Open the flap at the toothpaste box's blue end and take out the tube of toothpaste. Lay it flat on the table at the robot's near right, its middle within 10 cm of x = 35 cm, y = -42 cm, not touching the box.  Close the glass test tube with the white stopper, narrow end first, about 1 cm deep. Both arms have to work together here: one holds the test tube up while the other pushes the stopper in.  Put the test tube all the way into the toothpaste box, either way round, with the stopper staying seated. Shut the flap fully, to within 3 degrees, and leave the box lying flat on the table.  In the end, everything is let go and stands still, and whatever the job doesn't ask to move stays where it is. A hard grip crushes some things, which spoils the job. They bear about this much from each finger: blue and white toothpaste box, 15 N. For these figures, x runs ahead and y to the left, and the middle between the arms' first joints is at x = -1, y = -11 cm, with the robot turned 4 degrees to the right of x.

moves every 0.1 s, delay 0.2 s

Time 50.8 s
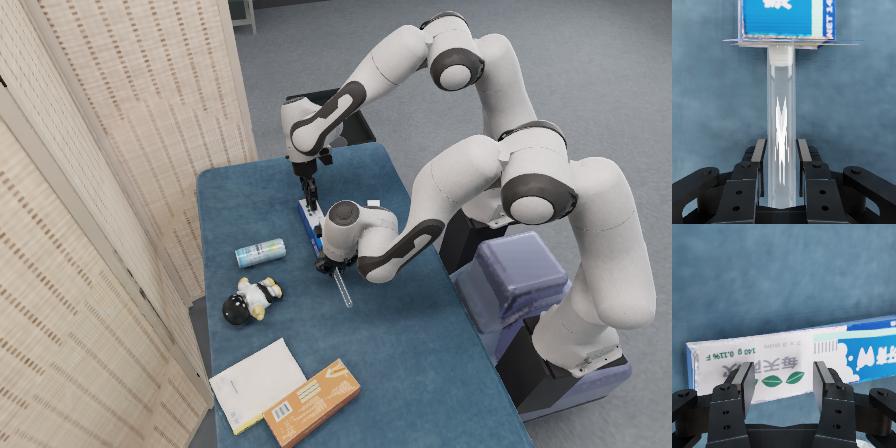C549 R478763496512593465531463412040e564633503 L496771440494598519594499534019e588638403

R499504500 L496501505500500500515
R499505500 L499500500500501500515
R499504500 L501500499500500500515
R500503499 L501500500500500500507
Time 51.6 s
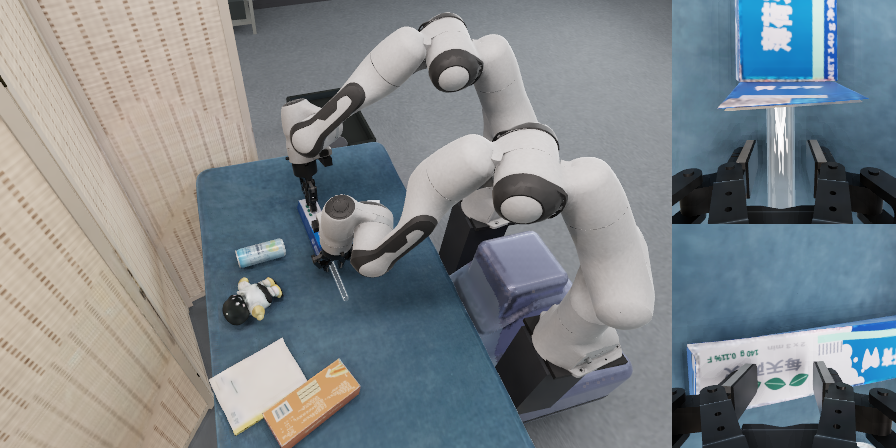C549 R478764496512593465531463412040e564634503 L494772443494598519594499533034e587640404

L516500459
L516500460502500501500
L514499467
L513500469502500501500
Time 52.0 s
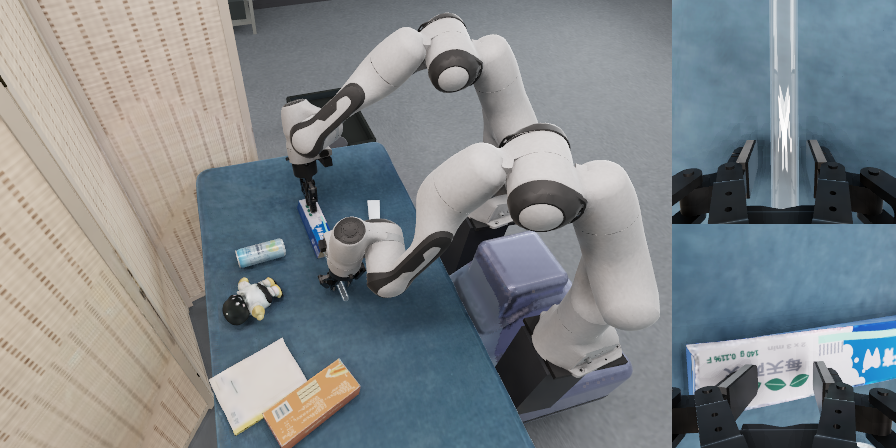C549 R478764496512593464531463413040e563634503 L500772426493598521594499533034e589635396

L510499476
L508499481502500501500
L506500487
L505500490
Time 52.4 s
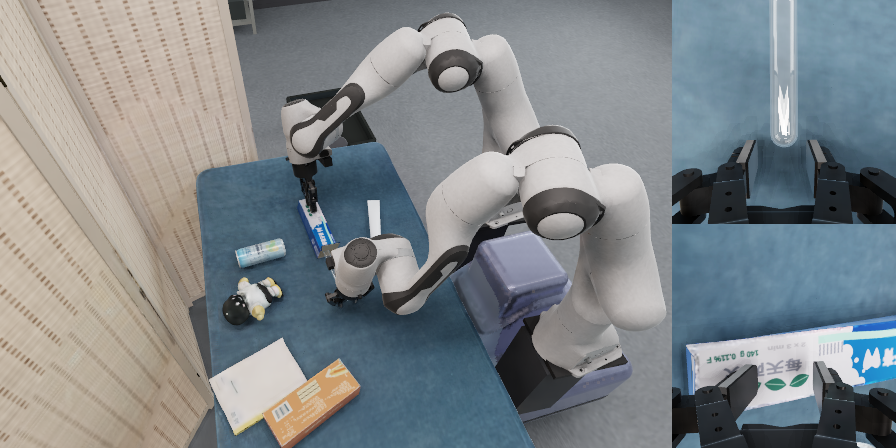C549 R478764496512593464531463413040e563634503 L504772415493597522594499534034e591632391

L502499496
L501499500
hold
hold
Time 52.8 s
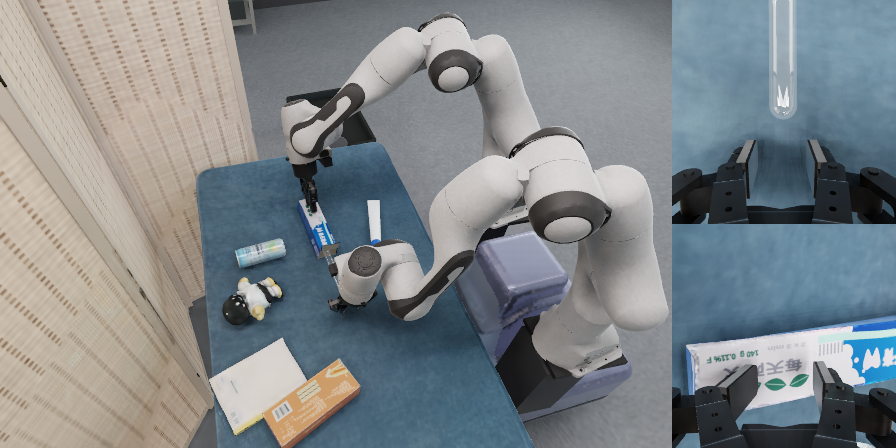C549 R478764496512593464531462413040e563634503 L506772410492597523594499533034e592631388

hold
hold
L500501500501500501467
L500501500501500501467
L500501502500500500470
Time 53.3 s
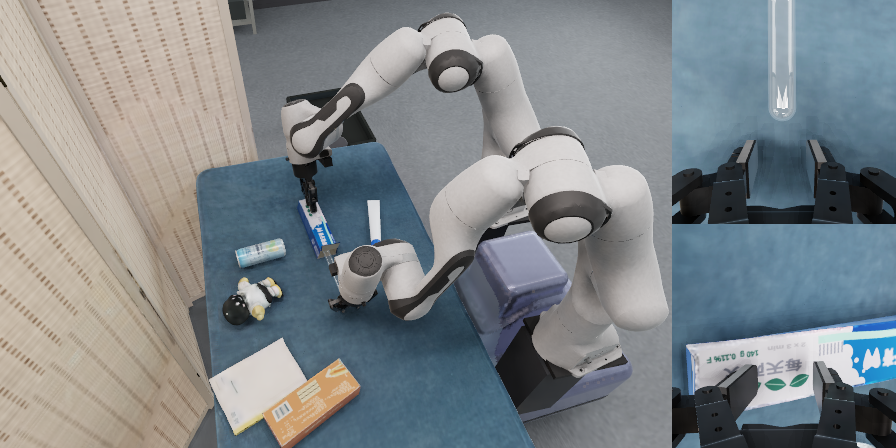C549 R478764496512593464531463413040e563634503 L506772410492597524594500534032e592631388

L499501504500500500480
L497500508500500500490
L495501509
L493501517
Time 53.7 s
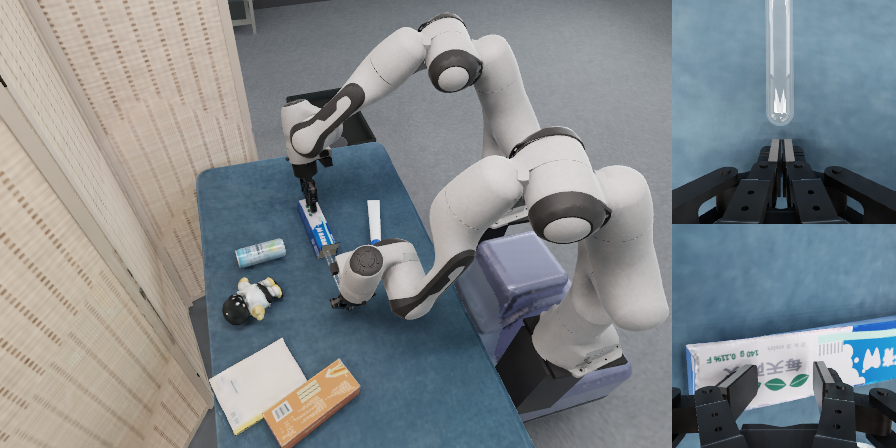C549 R478764496512593464531463413040e563634503 L506773412492597524594500533002e592631388

L492501522
L490501527
L488500528
L488501529
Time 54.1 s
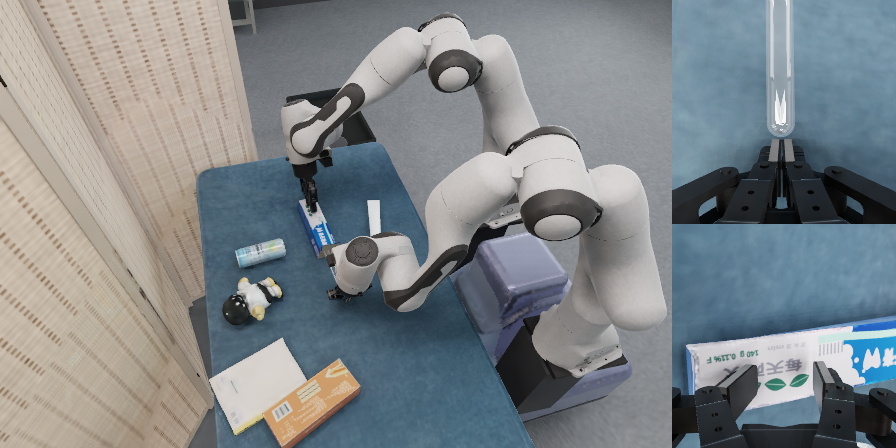C549 R478764496512593464531463413040e563634503 L503773419491597524594500533001e590633391

L488501530
L488501529502500500499
L488500529504500501499
L488500528505500501499
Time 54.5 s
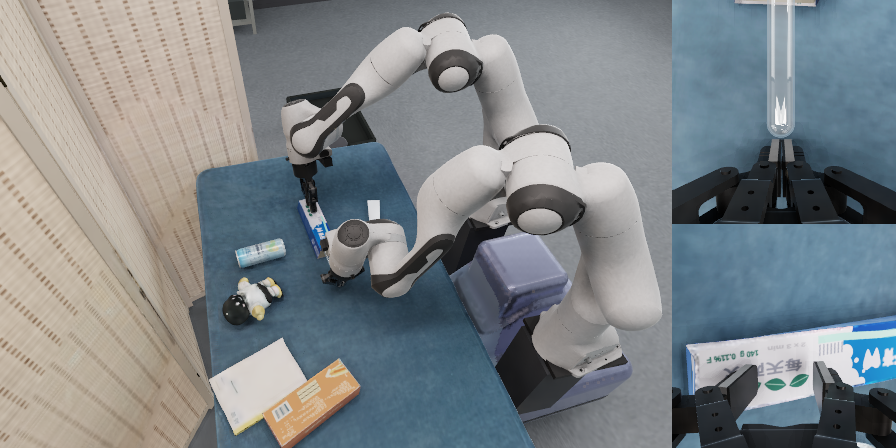C549 R478764496512593464531463413040e563634503 L499773432491596525594500533001e588636396

L489501530505500502499
L489501527505500502499
L491501522505500502499
L493500517503500501499
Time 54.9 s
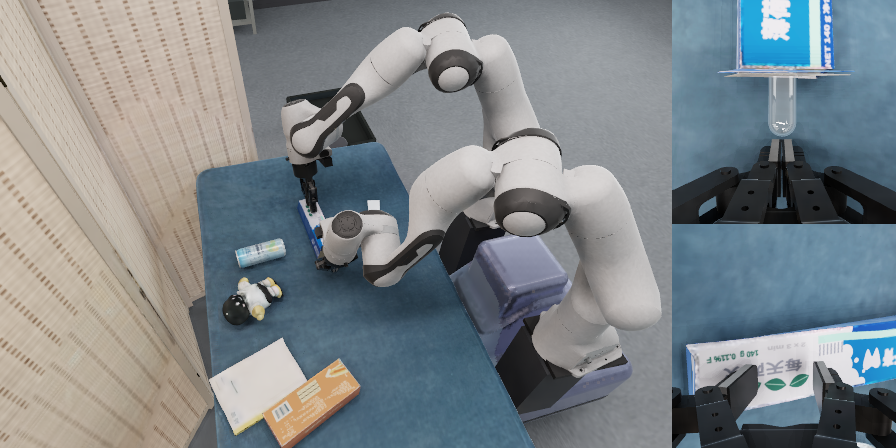C549 R478764496512593464531463413040e563634503 L494773445489594531594500533001e585640398

L493500515502500501499
L495500512
L496501508
L498501504
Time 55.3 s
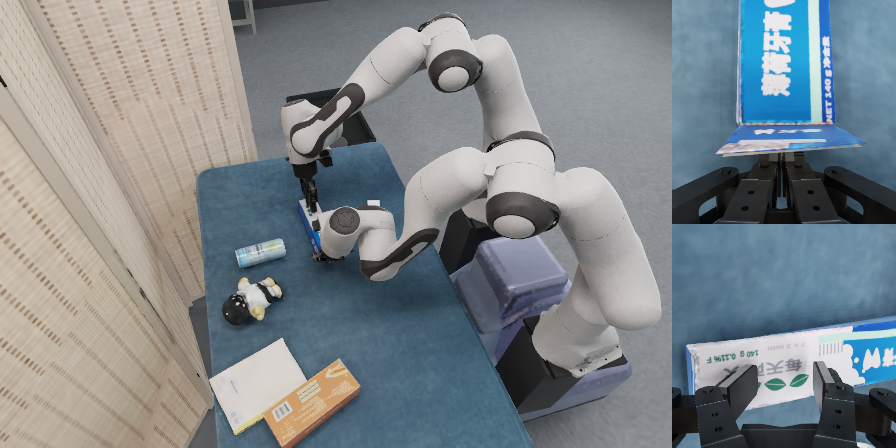C549 R478764496512593464531463413040e563634503 L491773452488593535594500533001e583642400

L498501503
L499500502
hold
L501500495
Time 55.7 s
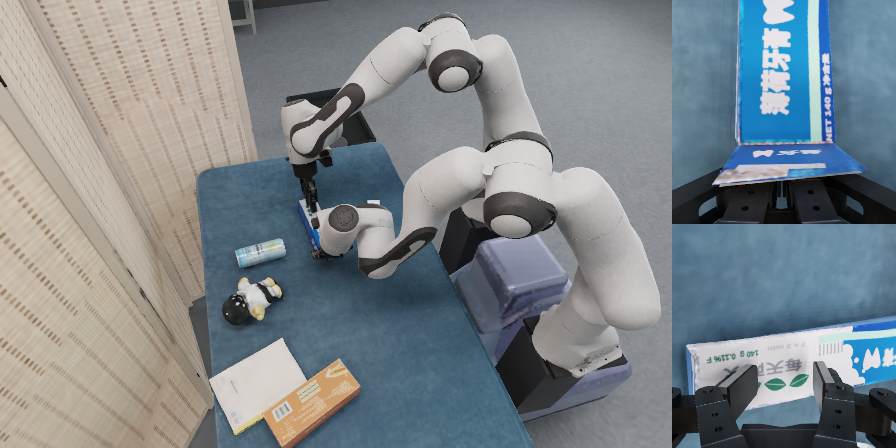C549 R478764496512593464531463413040e563634503 L491773454488593535594500533001e582643400

L502499490
L506495481501500500499
L508490477503500501499
L508485480509500503499
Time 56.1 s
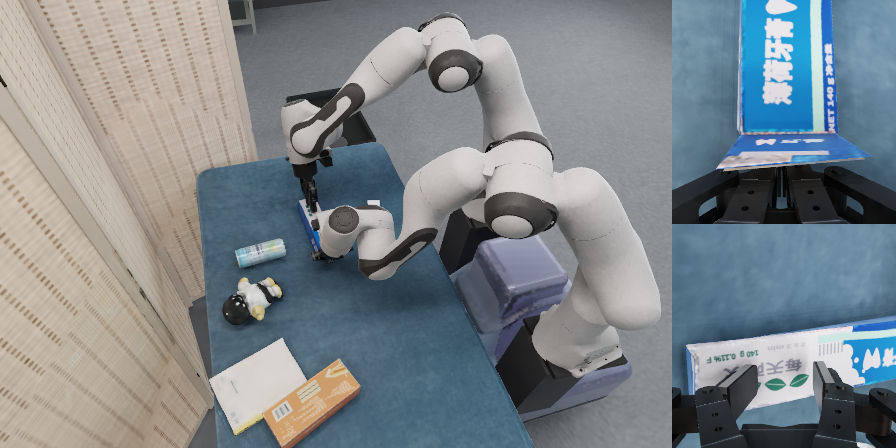C549 R478764496512593464531463413040e563634503 L491773451488593535594500533001e583642399

L507482487514500505499
L505484490514500505499
L504486491512500504499
L503488495510500504499
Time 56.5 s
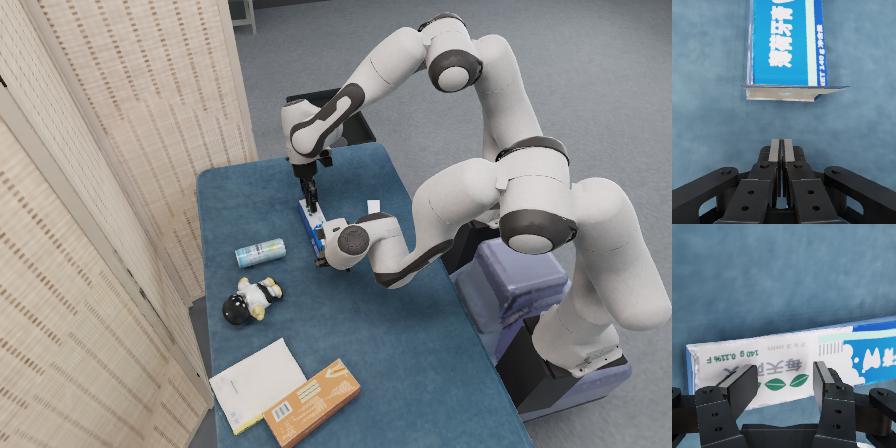C549 R478764496512593464531463413040e563634503 L494766444484587547594500534001e585638387

L503490497508500504499
L502495496506500502499
L501495498505500501499
L500497500
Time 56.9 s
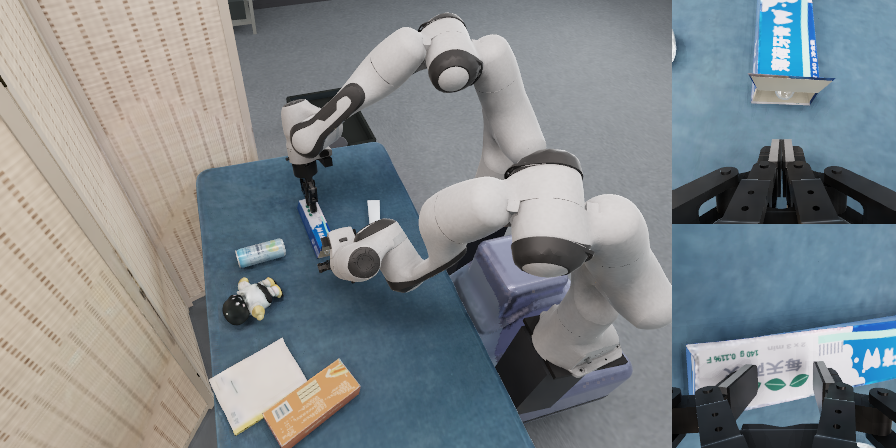C549 R478764496512593464531463413040e563634503 L495762441480579558594500534001e586637376

hold
hold
hold
hold
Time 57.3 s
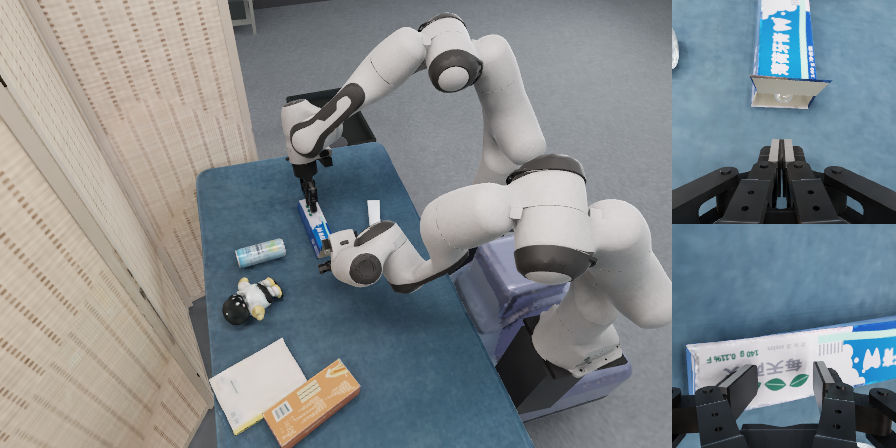C549 R478764496512593464531463413040e563634503 L495761441479577561594499533001e587637374

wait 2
L497486508497500500514
L495472516494500499511
L493465525493500498508
L494472525494500497500
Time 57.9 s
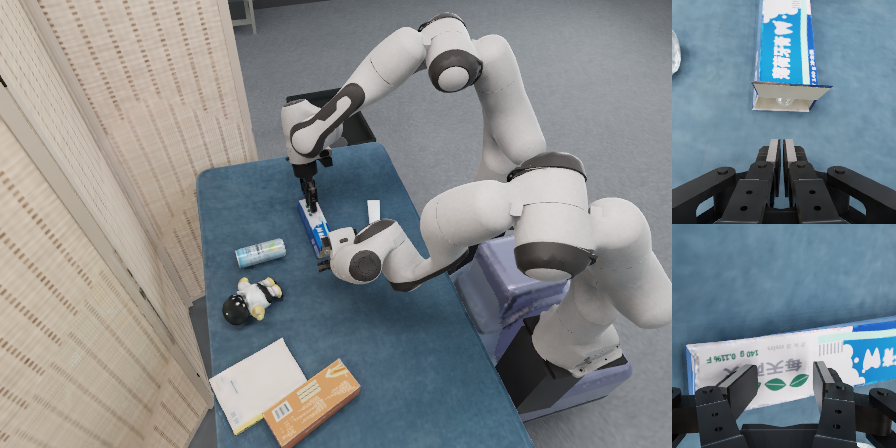C549 R478764496512593464531463413040e563634503 L494758442479578559594500534009e588636376

L491494523497500498500
L489506526
L495518513
L500524496
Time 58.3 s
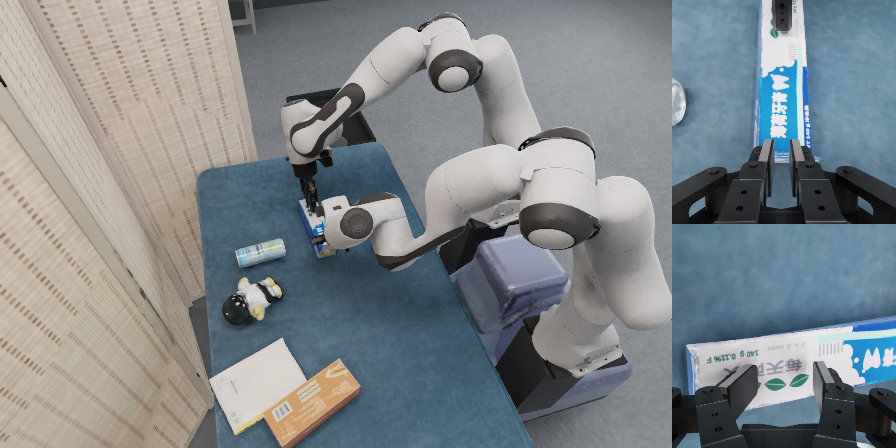C549 R478764496512593464531463413040e563634503 L491749454481582554594500533012e591632386

L505518481
L505508482
L506506486
L507511486
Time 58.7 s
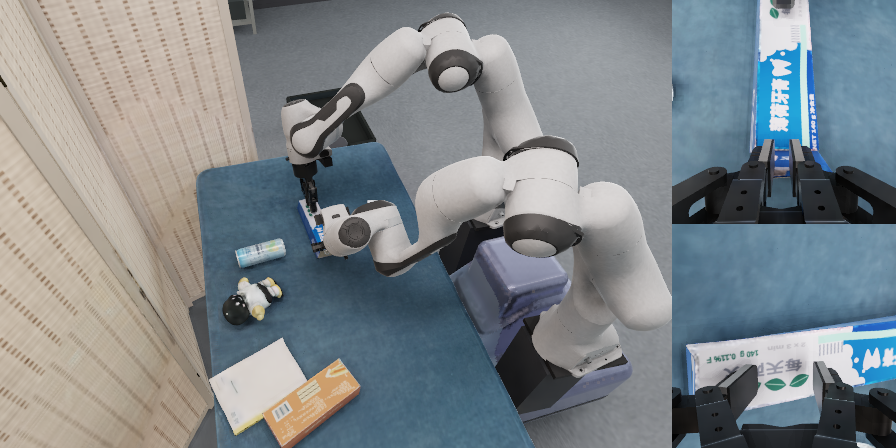C549 R478764496512593464531463413040e563634503 L491757452481582554594500534012e586637385

L505518489
L502521494
L499521502
L498520507
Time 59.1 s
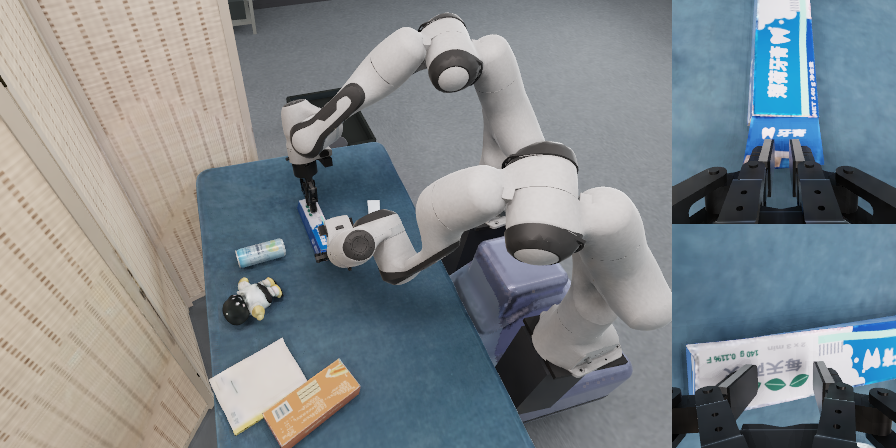C549 R478764496512593464531463413040e563634503 L493762447481582554594500533012e585638382

L496513508
L497509508
L497505507
L497505507
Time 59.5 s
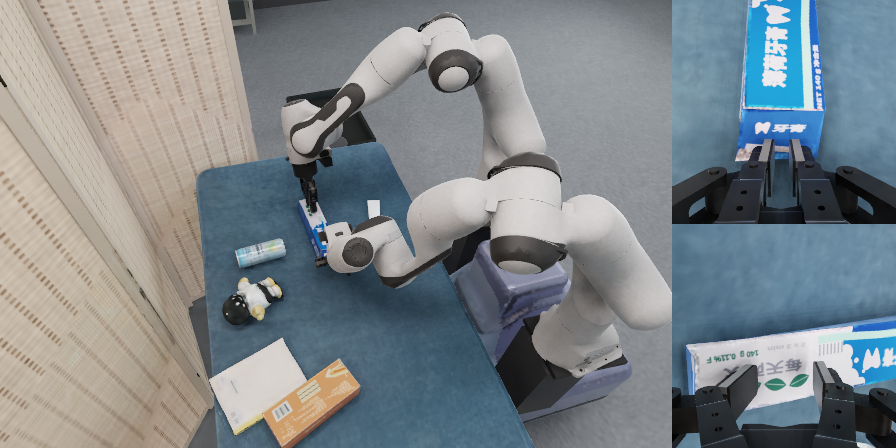C549 R478764496512593464531463413040e563634503 L493770450481582554594500534012e581644382

L497505506
L497503505
L497501504
L498500504
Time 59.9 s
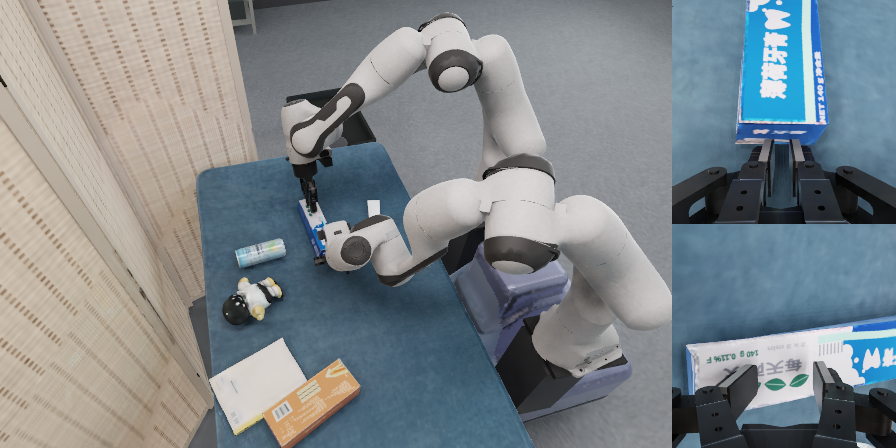C549 R478764496512593464531463413040e563634503 L492772452481582554594500533012e579645384

L499500502
hold
hold
hold
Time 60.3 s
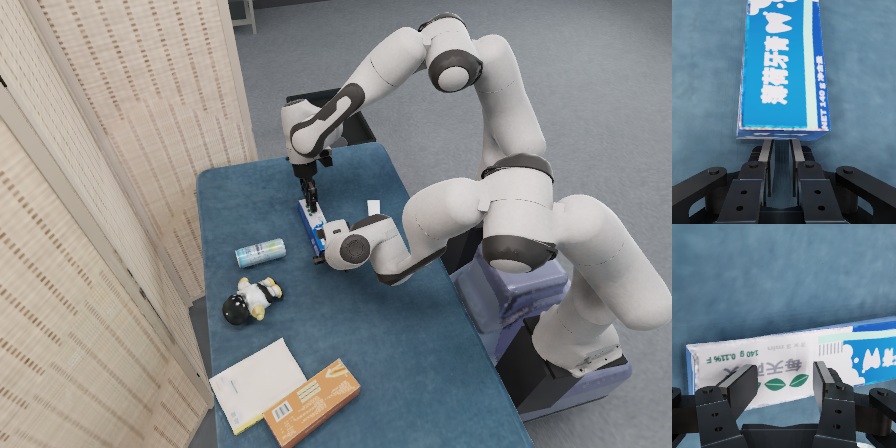C549 R478764496512593464531463413040e564634503 L491772453481582554594500534012e579646384

R500494499 L501500495
R500488499 L503500490
R500474500500501500540 L508490477501500500540
R500463501500501501540 L512478469503500500540
R501460501500500500540 L513467470504501501540
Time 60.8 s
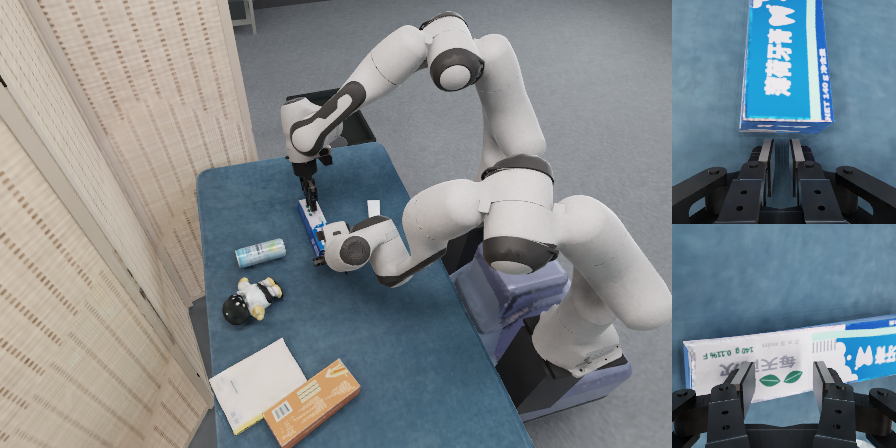C549 R478761496512593464531462413042e565633503 L492772451480582554594500534014e580645383

R501463500501500500532 L511466477504501501540
R500472501501500500523 L509473485504500501540
R500475501500500500514 L508477486503500501540
R501482501500500500505 L506484488502500501533
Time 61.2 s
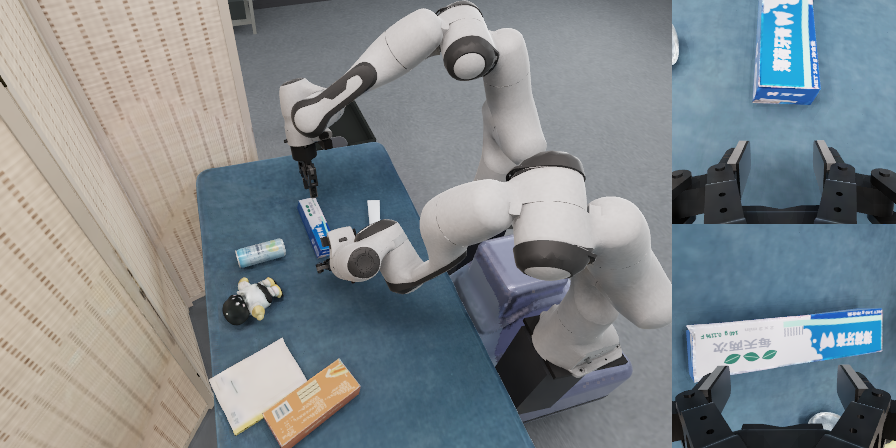C549 R478746496511593465531463412075e572627504 L495759440480579558594500534047e587636375

R499486501 L505487492502500501524
R499494500 L504494498501500500515
R500497500 L503499498500501500506
L502500499
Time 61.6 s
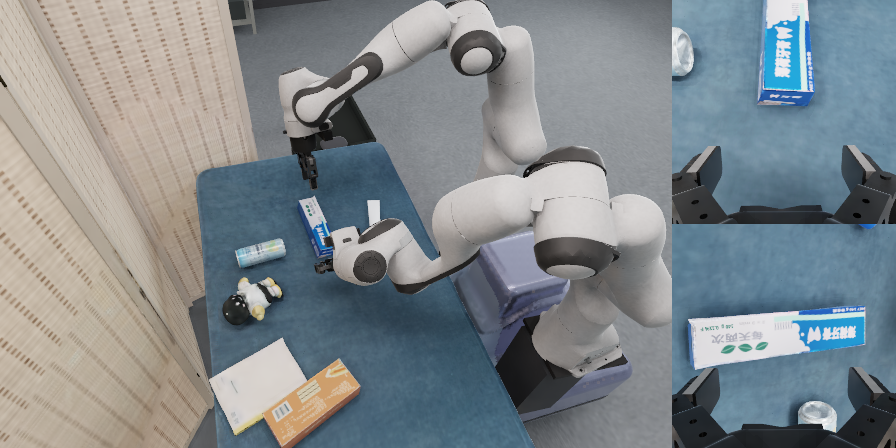C549 R478739496511593465531463412085e575625504 L496753436478577560594500534082e593632372

L501500499
L501500499
L501500499
hold
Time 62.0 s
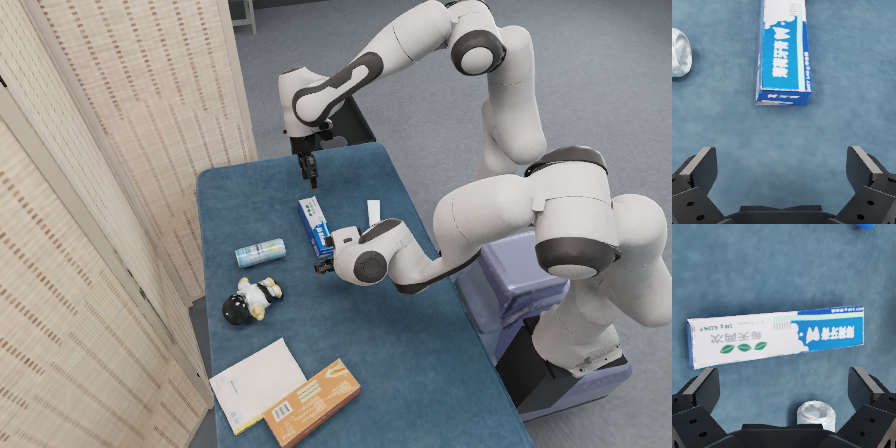C549 R478739496511593465531463412085e575624504 L497753436479577560594500533085e593632372

hold
hold
hold
hold
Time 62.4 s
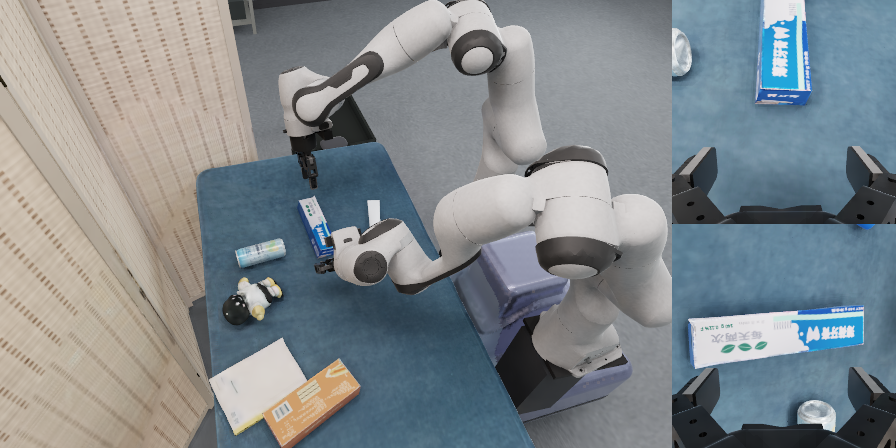C549 R478738496511593465531463412085e575624504 L497753436479577560594500533085e593632372

hold
hold
hold
hold
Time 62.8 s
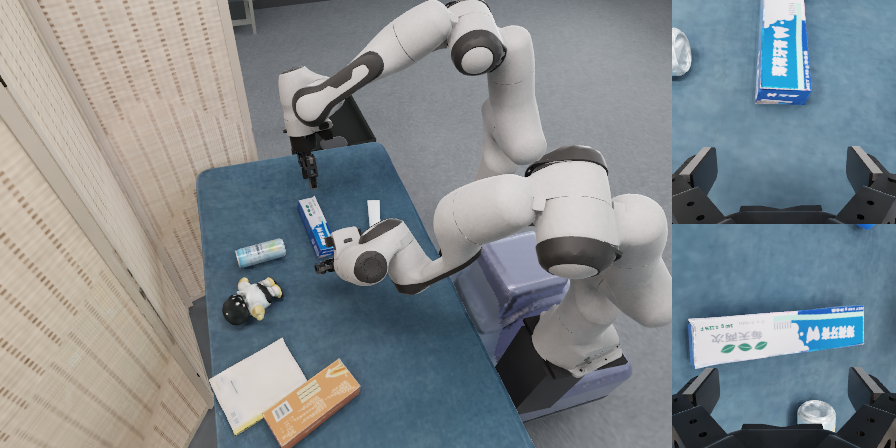C549 R478738496511593465531463412085e575624504 L497753436479577560594500533085e593632372

hold
hold
hold
hold
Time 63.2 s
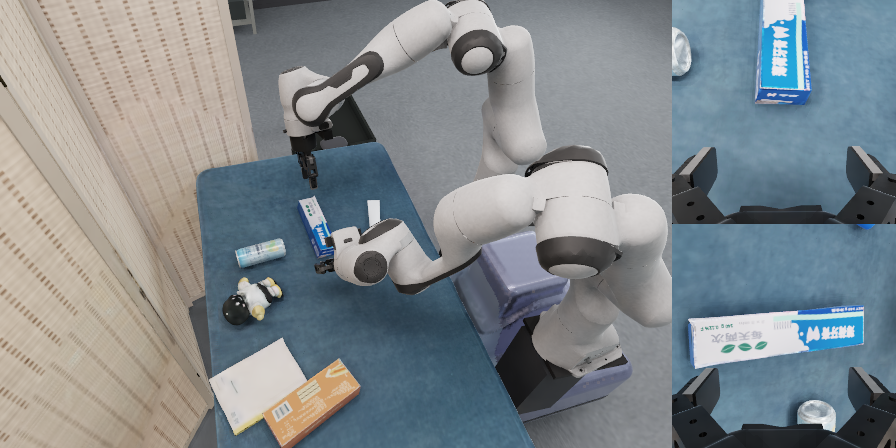C549 R478738496511593465531463412085e575624504 L497753436479577560594500533085e593631372

done
